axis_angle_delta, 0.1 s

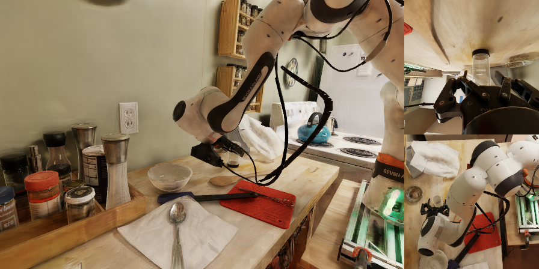R 497 72 61, -11 -83 -54, 99 -13 0, 81. Camera 64 762 323, 65 -72 -23, -73 -68 5

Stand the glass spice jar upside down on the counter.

position: -0.2 0.9 1.2; rotation: -0.01 0.06 1.00 0.4; gripper: 8.8
